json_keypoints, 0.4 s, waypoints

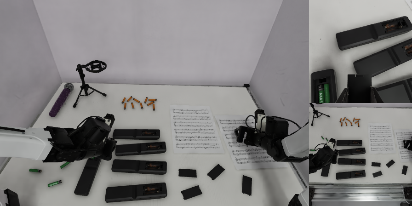R 378 -401 32, 81 5 -58, 5 99 16, 94. L 257 167 88, 64 -24 -73, -30 -95 5, 30. Camera -176 7 670, 76 0 -65, 1 -100 2
{"right": {"points": [280.7, -406.7, 101.3, 375.4, -456.8, 22.8, 381.2, -344.8, 40.6]}, "left": {"points": [180.9, 195.4, 175.7, 249.7, 143.1, 88.8, 264.9, 191.2, 86.5]}}

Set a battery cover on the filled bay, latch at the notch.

{"right": {"points": [280.6, -406.8, 101.2, 375.4, -456.8, 22.9, 381.2, -344.7, 40.7]}, "left": {"points": [188.9, 229.8, 170.5, 264.6, 188.8, 83.9, 272.7, 233.4, 81.7]}}
